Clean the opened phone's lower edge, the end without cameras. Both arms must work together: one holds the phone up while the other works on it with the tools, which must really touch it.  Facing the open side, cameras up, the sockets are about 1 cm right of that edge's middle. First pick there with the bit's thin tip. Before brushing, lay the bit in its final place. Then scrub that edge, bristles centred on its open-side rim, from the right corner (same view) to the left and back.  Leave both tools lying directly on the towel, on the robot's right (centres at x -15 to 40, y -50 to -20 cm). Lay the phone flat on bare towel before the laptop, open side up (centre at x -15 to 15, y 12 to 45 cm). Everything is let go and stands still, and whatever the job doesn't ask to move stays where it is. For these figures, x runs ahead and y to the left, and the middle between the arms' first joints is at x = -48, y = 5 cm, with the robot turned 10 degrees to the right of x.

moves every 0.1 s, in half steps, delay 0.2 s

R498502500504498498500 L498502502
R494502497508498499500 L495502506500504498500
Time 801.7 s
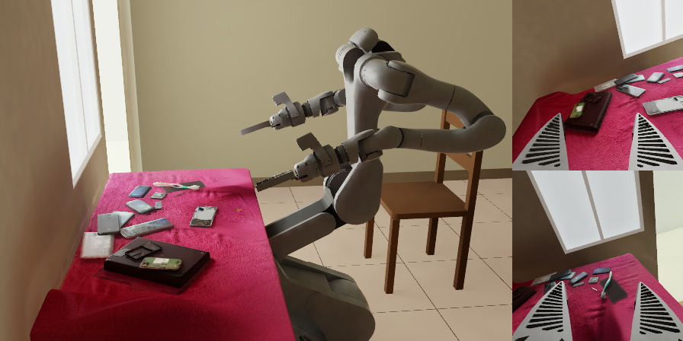C520 R487649762406531488497527596119e652618765 L501654633407535490502531595119e664608627

R488504497518494498500 L491506509498508496500
R485506490523490496500 L489506513498510496500
R479506490531488495494 L484508518498512496500
R475508489535486494494e442562572 L482508520498514496500
R473506489537484494495e428566577 L480510520499516494500
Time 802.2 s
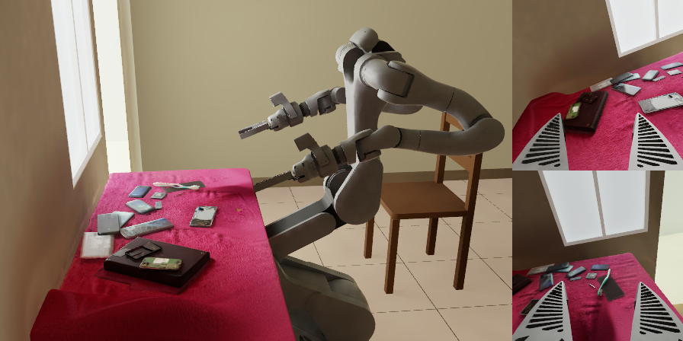C520 R484652761408537488492511599115e646625772 L499655636408538496509532594119e661610624

R471504485537484496500 L482512520497516494500
R471504489537484496495 L480510520497514494500
R471504487535482496500 L480512520499514494500
R471504487535480496500 L480508518499516494500
R471504487535480496500 L482510518497516494500
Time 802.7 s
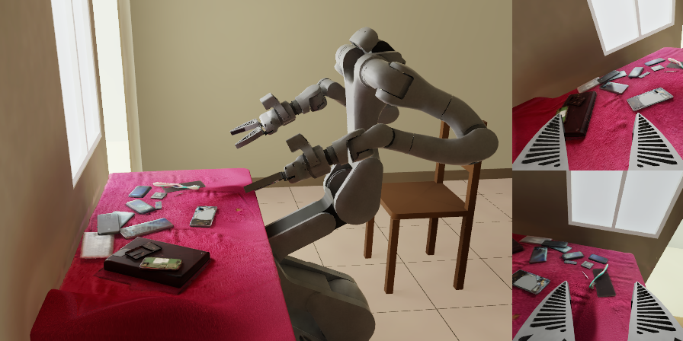C520 R478656759412547489478481596106e626639789 L495658641410543507523532592119e654615617

R471504487535480496494e368524571 L480510520497514494500
R471504489535480496494e354486609 L480510520499514494500
R466500500537480496495 L478508518498514496500
R466504502541478494500e328416629 L480510516496514496500
R461502506545476495500e329400613 L480510516497516494500e454500459
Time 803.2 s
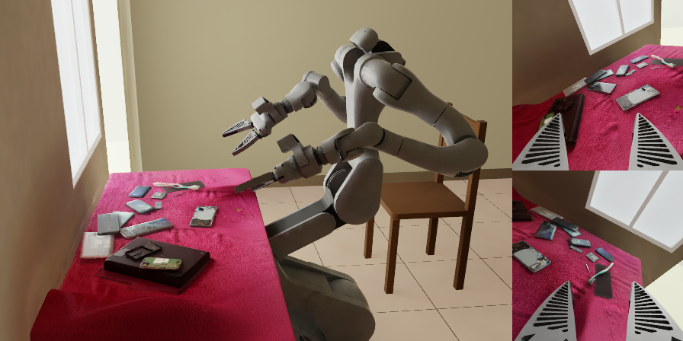C520 R474659754417555487461460583099e595641807 L491661647414548518537532587119e645619609

R457500506545474495500e338390590 L480510518497516494500e450498459
R452492513542476498494e363392562 L480510516497514494495
R453488507536478500494 L480510518499514494495
R458488502532478499495 L480508518497516494500
R451480503530476501500e408408516 L482510518497516494500
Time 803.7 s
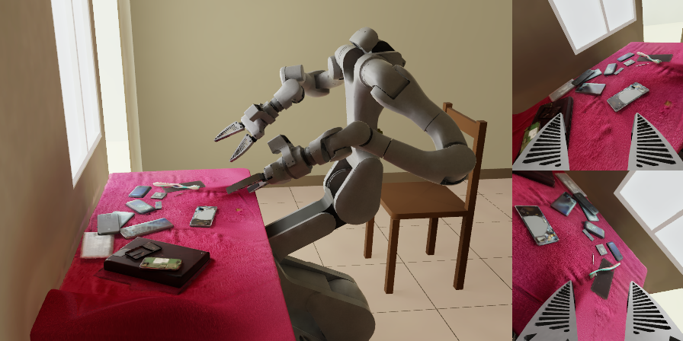C520 R469666752426566489440442554091e563621825 L486664651420554528550531581114e633620600

R452480501530476499500e414404511 L480510518499514494500
R446472500528476503500 L480510518499514494500
R440470496530472501494e418396495 L480508518496516496500
R440470498534470502494e421388490 L480510518497516494500
R438470498536466500495e423376486 L480508520499516494500
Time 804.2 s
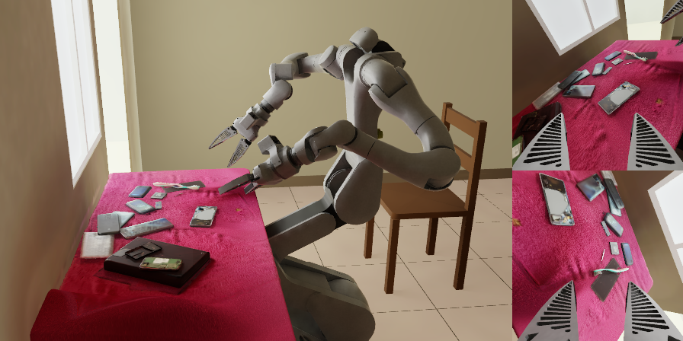C520 R465670750433574490427437527085e545604827 L482667656428559537562529573114e621619594

R436472497540462498500e429382483 L478506516496514496500
R434472499542458498500e438382481 L478506518496514496500
R434472499540456498500e446380480 L478504518496516496500
R438474496538458498494e454380479 L476502516498516496500
R440474494534460498494e457386473 L478504516498514496500
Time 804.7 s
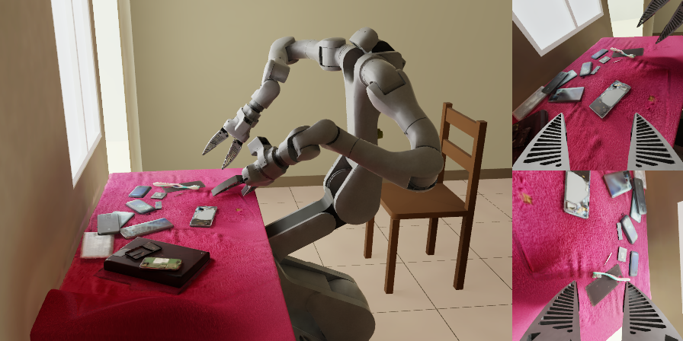C520 R459673748440580492420440494080e533587823 L478670662438564546573527563114e607616588

R444470482524464499495 L476504516496514496496
R460486482521468496500 L476502516496516496500
R465496484521468494500 L472498513496514496500
R469502485521466492500 L474498513498514496500
R471504487521466492494 L472496513498514498500
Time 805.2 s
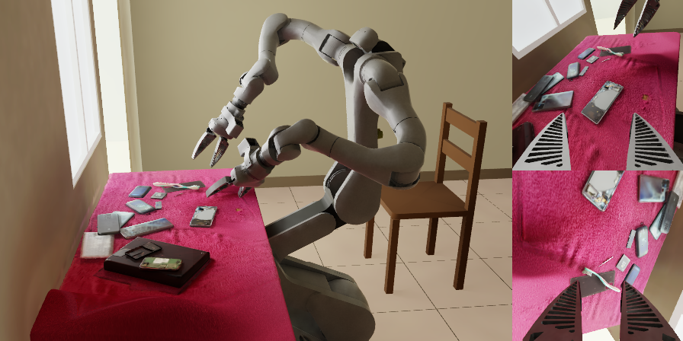C520 R450673746448585494425451455071e525566817 L474674667449568552582522552110e593612585

R473506487521466492494 L472498513498514498500
R475508489519466492495 L471498511496514498500
R477510490519466492500 L471496511496514498500
R479512492519466490500 L468494513498514498500
R479514492519466490500 L468496515498514498500
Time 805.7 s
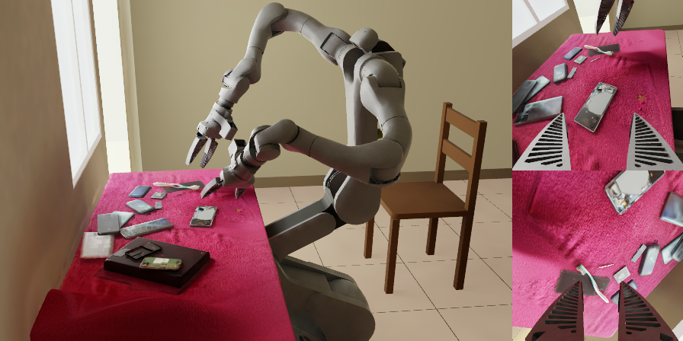C520 R443676743456590495440467427062e519556809 L470677672460572557590518540110e580610585

R481518494517466490494 L470496515498514498500
R486524497517466488494 L470496515498514498500
R490528499517464488495 L474502515498514498500
R490528497515464488500e477520471 L474504515498514498500
R490528495513464487500e475526469 L478508514498514496495
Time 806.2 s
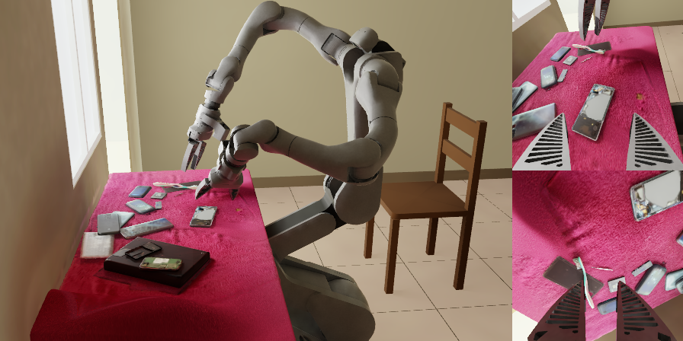C520 R438679741466594497464484408054e514555801 L466680676472575560595514527110e566610588

R490530495513464487500 L478508514498514496495
R491528491513464489494 L478508514498514496500e446482516
R491528487511464489494 L478508516500514496500e446476516
R491528489509464487495 L473502511500514498500
R493528491509462487500 L476506514498516496500
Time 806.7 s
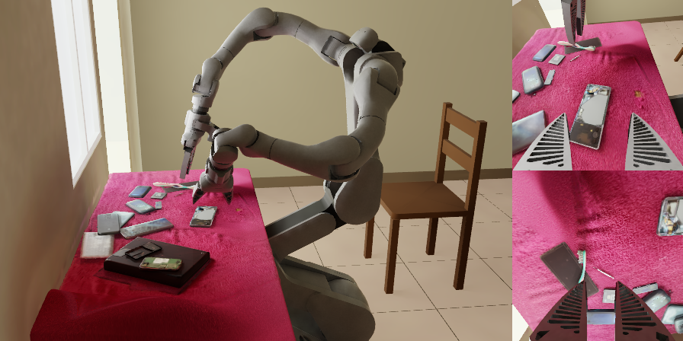C520 R434685740475597499494497400047e507561791 L463685679484577562599509515105e554609593

R493528489509462487500 L480512516498516496500
R495530489509464487500 L478510518498514496500e445474528
R501520492505478492500 L487504511500508498500e462468514
R503518490503482492494 L476490503500506502500
R495516491503476492494 L483504504498508500500
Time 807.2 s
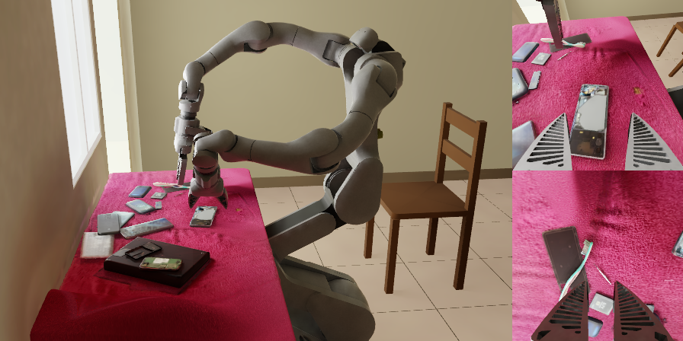C520 R431690739484599500522504403044e502569779 L461690683496578562600503503105e542606599

R499520492505478490500 L489508511498510498500
R505514492503488494500 L493502507500506498500e472474513
R505514490501490494500 L493500505500504498500e475468509
R499510494501486494500e500538460 L480494496498504502500
R501514494503486494500 L483498504500506500500
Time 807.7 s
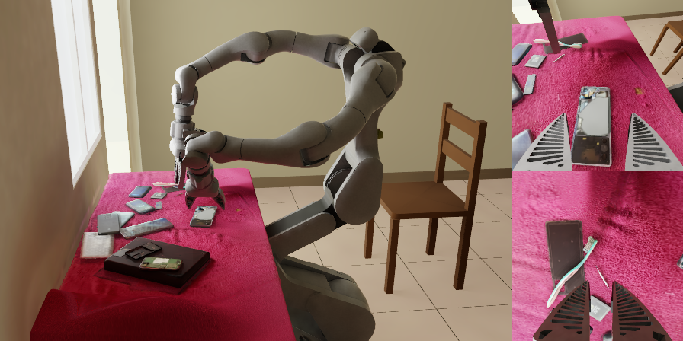C520 R429693738489599500538504408038e501579768 L459692684502579562600501496105e535601604

R502514498505488494500 L495504508
R504514496502490496500 L495504506498504500500e480478514
R505514492500490496500e507536469 L498506504498506500500e476472516
R500508500502494498500e506526479 L484488498
R510510505 L488490501
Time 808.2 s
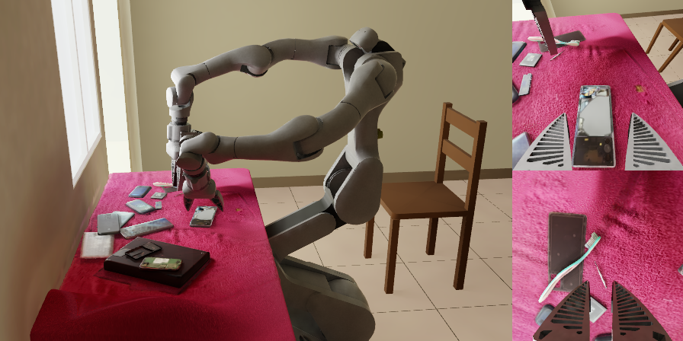C520 R428695736492600501549505413038e502587759 L458694685505579561600499492105e531598607

R505504494 L496496502
R504502496
R504502502e498492504
Re498492504
R491492489
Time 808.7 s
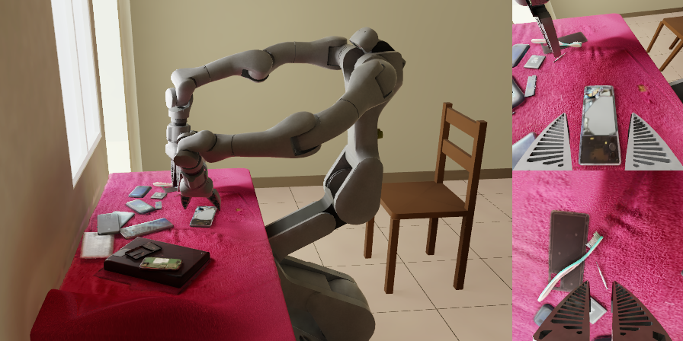C520 R430697738494600502548505412038e502590756 L456692685505579561600501492105e529596608

R496496496
hold
hold
hold
hold
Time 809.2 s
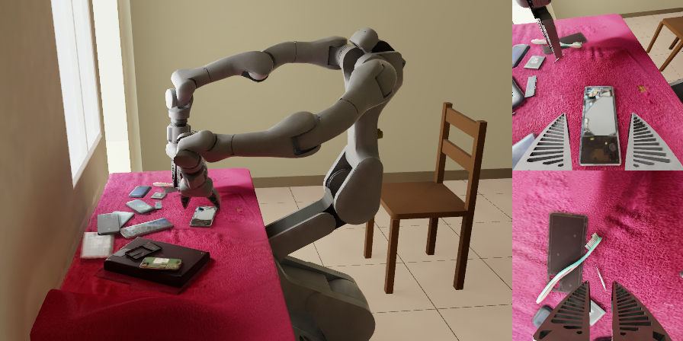C520 R429696737493600502549505413038e502590757 L456692685505579561600501492105e529596608

hold
hold
hold
hold
hold
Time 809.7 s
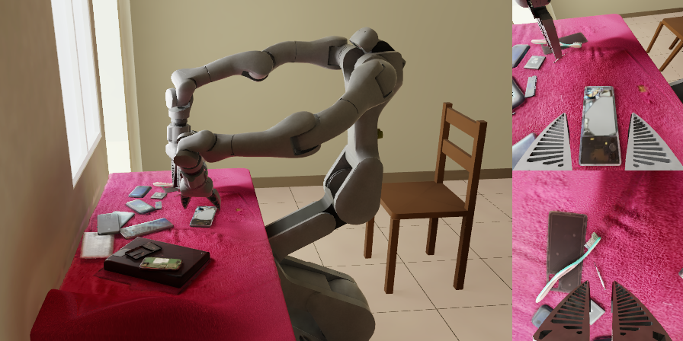C520 R429696737493600502549505413038e502589757 L456692685505579561600501492105e529596608

hold
R500500500500494498500 L500504500
R500502500500490498500 L502506500
R500504496500480498500 L502514500
R504508496500472498500 L502520500e491492507
R502502496498468498500e494456523 L502526500e491492509
R498498504500466498500 L490514497
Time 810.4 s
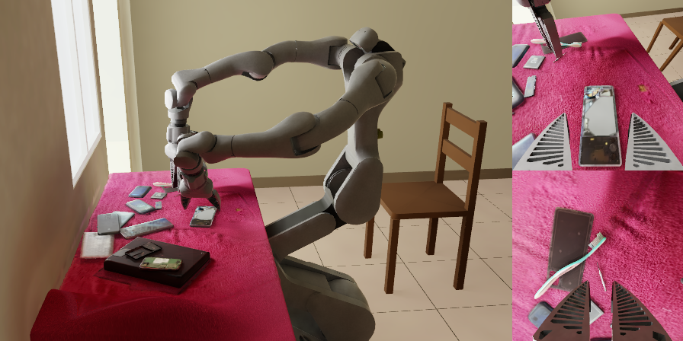C520 R430697736495600501560504420038e502587758 L458696686506579561600499491105e529596609

R502500496498472498500 L494516499
R502502496498478498500 L500520500
R500508500500486500480 L502520500
R502516500500494500480 L502516498
R502512500500498500493e502520504 L502510498e493486505
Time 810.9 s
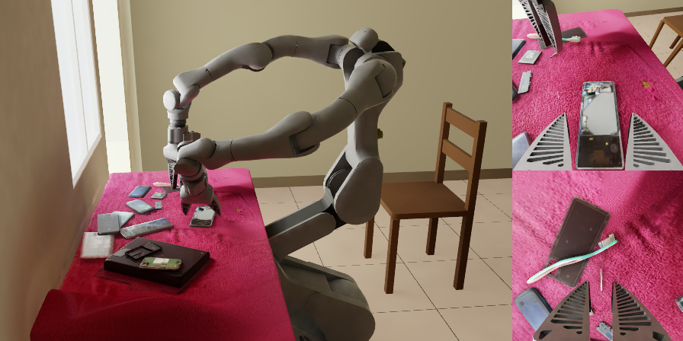C520 R429698737495600500577503436024e501581761 L457699686505579562600501492105e528596611

R502512500e502524502 L500508498e491484505
R500500500500500500500 L500500500500500500500
R500500500 L500500500
L498496500
L496496500
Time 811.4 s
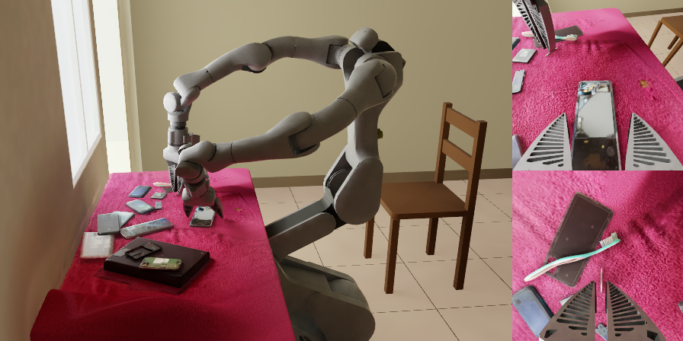C520 R429699737495600500578504437016e501583762 L458700686506578562600499491105e527597611

R498498496
R498498496
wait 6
R502504498 L498500498
R502506500500502498500 L496500496500500502500
R504508500 L494498495
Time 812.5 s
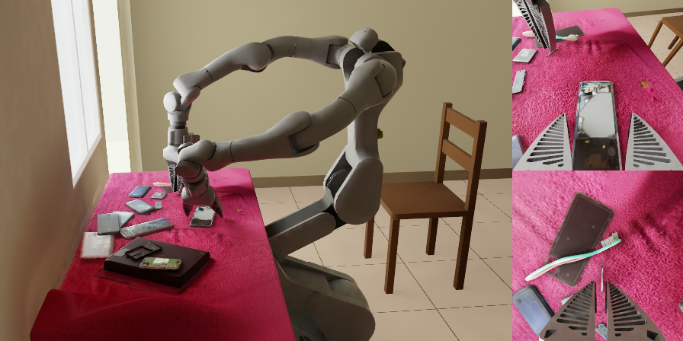C520 R429699737494600499578504437016e501583762 L458700686506579561600499491105e527596611

R508514505 L492496495
R505512507 L492496495500498502500
R504512504 L494496497e496482498
R504508504 L496498496e496484500
R505506507 L490492497
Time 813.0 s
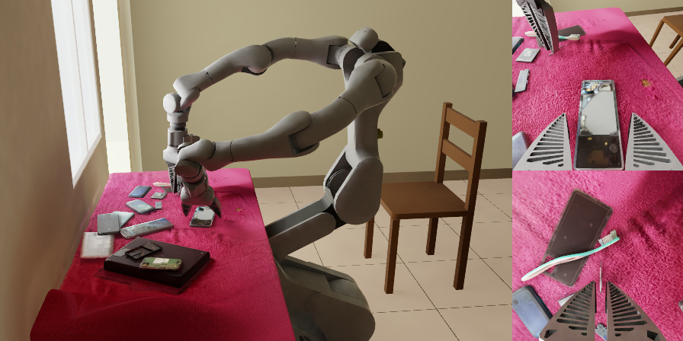C520 R429700736495600499577503437016e501585761 L458700685505579561600499492105e527596611

R503504506 L496496500
R501502506
R501502506
R501502506
R499500506
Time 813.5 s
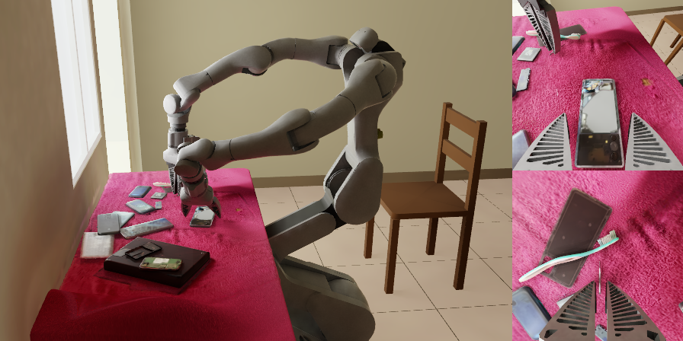C520 R429701736495600499577503437016e501585761 L456699685505579561600500492105e526594611

R499500506
hold
hold
hold
hold
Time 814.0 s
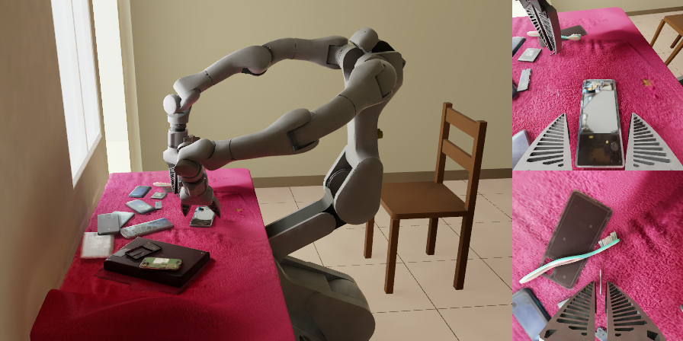C520 R429701737495600500577503437016e501585761 L456699685504579561600501492105e527594611

R500502500500502500500 L500502500
hold
R502506500 L502504502
R502506498 L502504502
R500506498 L502506502
R500506498 L504506502
R502506498 L504506502e494488503
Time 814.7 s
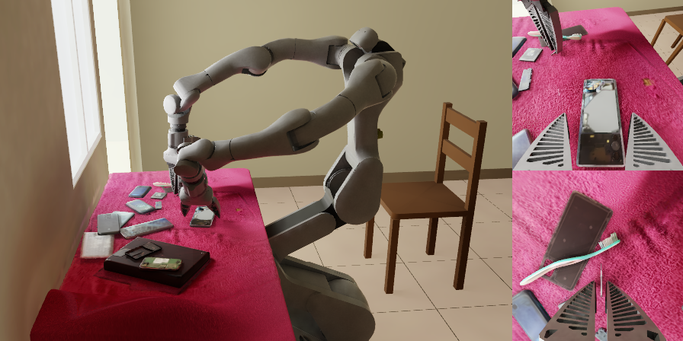C520 R429702737495600500577503436016e501586761 L456699685504579561600501492105e526594611

R500504498 L504506502e493486505
R500504498 L492494499
hold
R502502498500500500493 L504504500500500500460
R502502498500500500493 L504504500500500500460
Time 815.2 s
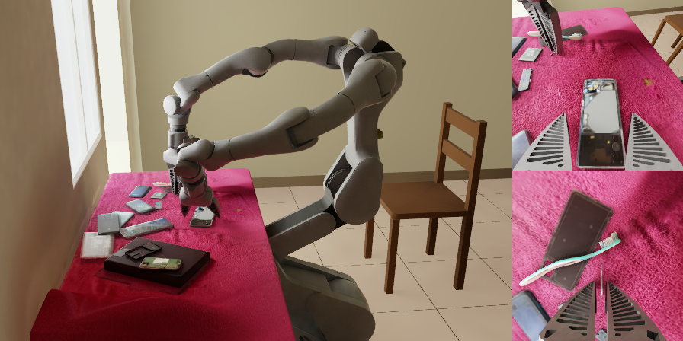C520 R429702737495600500576503436016e501586761 L456700685504579561600501492105e526593612

L502502498500500500460
R496502502 L500502498500500500460
R496502502 L500502498500500500460
L500502498500500500460
hold
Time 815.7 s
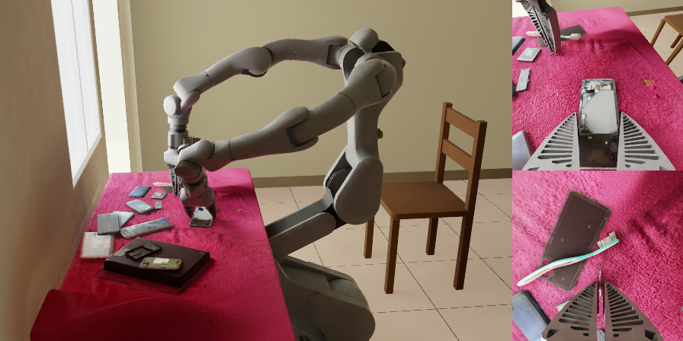C520 R429702737495600499576503435008e501586761 L456700685504579562600501492070e526593612

hold
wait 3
R500502500500498500492
R500502500500498500492
hold
hold
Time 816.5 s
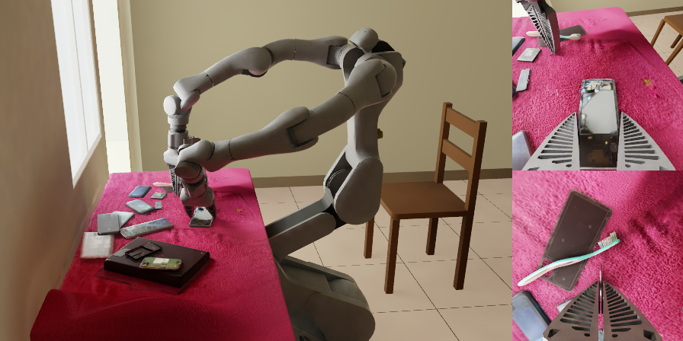C520 R429702737495600499576503436003e501586761 L456700685504579562600501492070e526593612

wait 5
R502496498 L500498500
R504492498 L500496500500496500490
R517480492500508500498 L500492500500494500490
R526468485498514500498 L500488500500494500490
R532464485498524500498 L500484502500492500490
R532466485500532500498 L500482504500492500490
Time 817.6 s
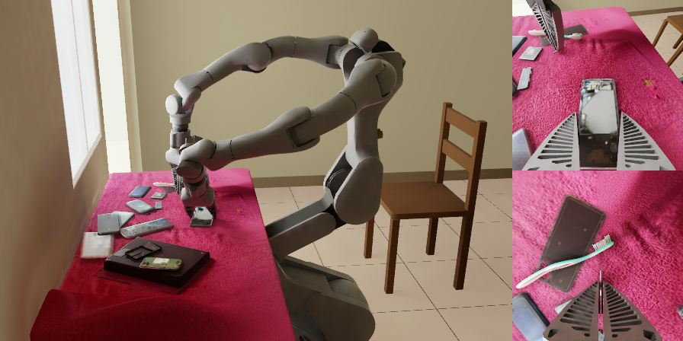C520 R433700735496600500574503432003e501582763 L457699685502579561600501495070e527592610

R530474487500536498498 L500480502500492500490
R523482488500538498498 L498480502502492500490
R517486492500538500498 L498480504502492500490
R515488492500538500498 L498480504502492500490e508480485
R511486489498538500498 L498478504502492500490e510480485
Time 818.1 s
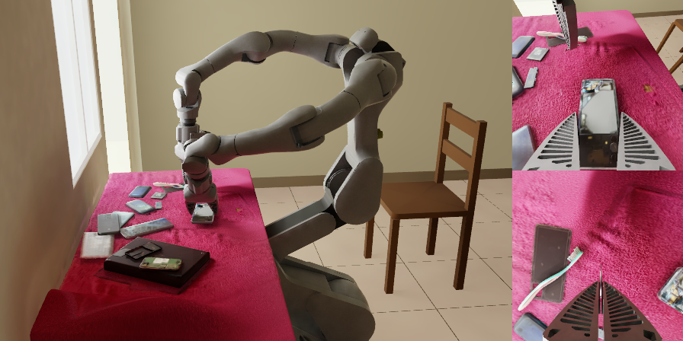C520 R441695732497600501547502412003e501576767 L457696685498579561600501502070e530590605

R507486491498536500498 L494478501500492502490
R504488496500538500498 L498480504500492502490
R500488496502538502498 L501482506500492500490
R496486496502538502498 L501482508502492500490
R497484494500538502498 L501482508502492500490
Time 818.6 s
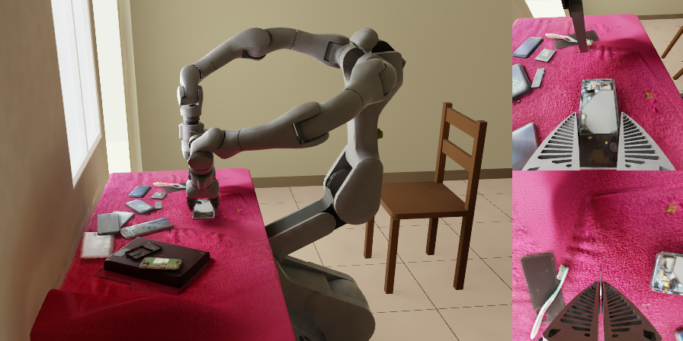C520 R445692729499600501514501401003e501572771 L457693686494579561600501509070e532587602

R496484496500540502498 L501482506500492500490
R494484495502540500498 L501482508500492502490
R494486495502538500498 L501482510502492502490
R495488493500538502498 L503482508502492500490
R496488496500540502498e503492514 L503484506500492500490
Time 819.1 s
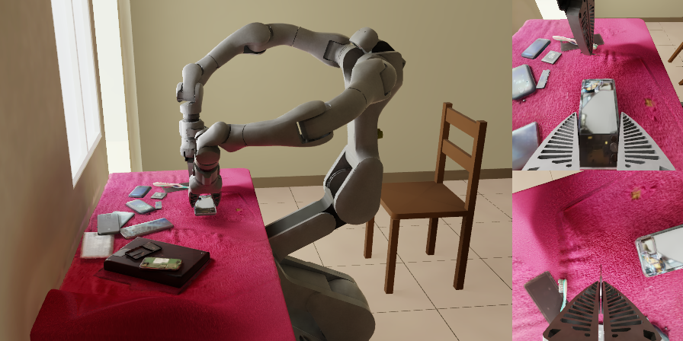C520 R445689727500600502479502402003e502568774 L458690688489579561599501516070e535585599

R496486498502540502498e503496512 L503484506500492500490
R497486492500540500498 L503482508500492500490
R497488492500538500498 L503484508500492500490
R497488492502538502498 L503482508502492500490
R497486490502540502498 L503482508502492500490
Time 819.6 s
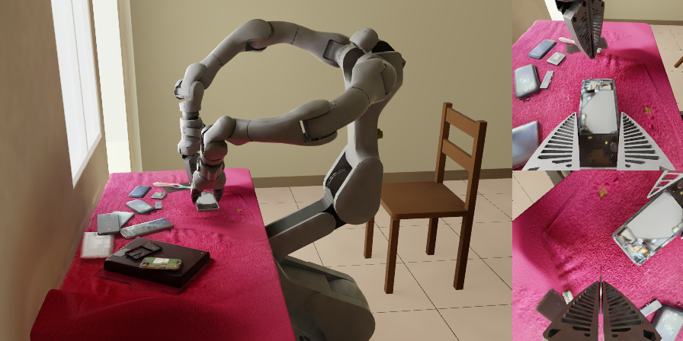C520 R445687726501600503449503414003e502567776 L459687689485579560597501523070e537584597

R497484490500538502498 L503486508500492500490
R497486490500538502498 L505486509500492500490
R497486490502538502498 L505486509500494500490
R499488490502538500498 L505486507500494500490
R499488490502536500498 L503486506502492500490
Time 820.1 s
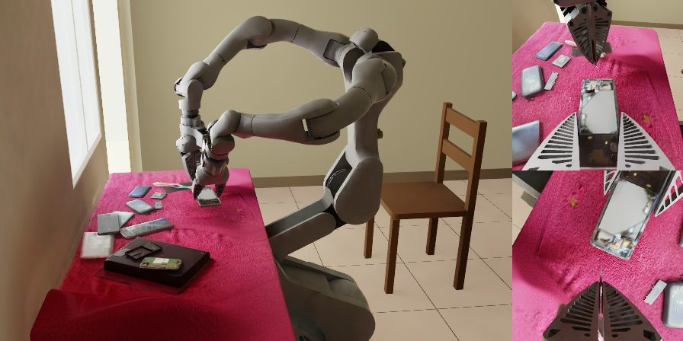C520 R446685725501600503420503441003e502564775 L460684691481579558595501530070e540583595

R497490492502536502498 L503486506502492500490
R499492492500526502498 L505492507
R497494494500516502498 L505494507
R495494491500508502498 L504494504
R495496491 L502496502
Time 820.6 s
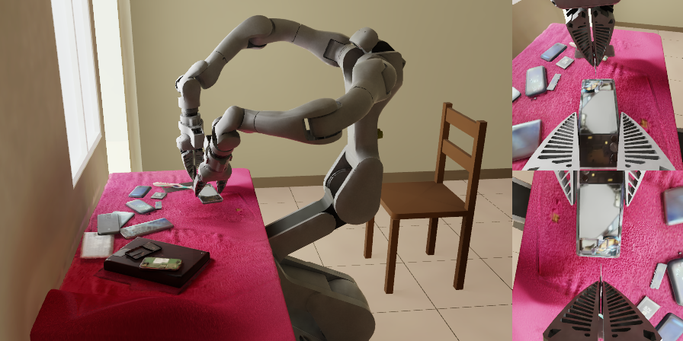C520 R446683724503600504407504464003e502564772 L460682692478579558594501535070e541583594

R495496491 L500496502
R497496492 L500496502
R497496492 L500496502
R495496491
R496498496
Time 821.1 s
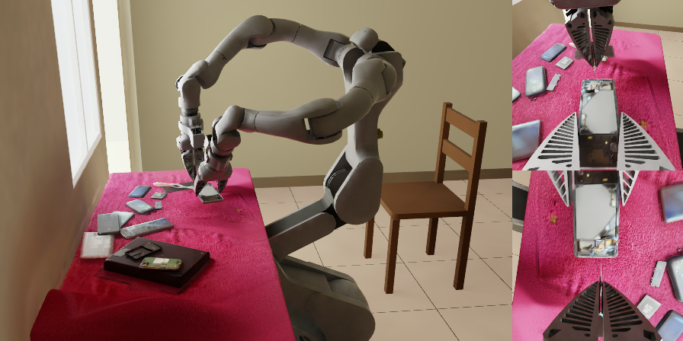C520 R446683724502600504407504465003e502564772 L460681692478578558594501535070e541582594

hold
hold
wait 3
R502500496
R505502494
R507502493
